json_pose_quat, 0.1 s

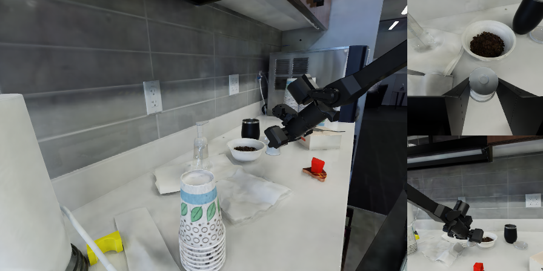R 370 -63 105, 71 -6 -70, -9 -100 -1, 31. Camera 48 534 342, 71 -64 -29, -68 -74 -5
{"arm": {"position": [0.370, -0.063, 0.105], "rotation": [0.012, 0.920, -0.043, 0.389], "gripper": 0.031}}

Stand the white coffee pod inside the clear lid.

{"arm": {"position": [0.368, -0.066, 0.110], "rotation": [0.013, 0.919, -0.049, 0.392], "gripper": 0.025}}
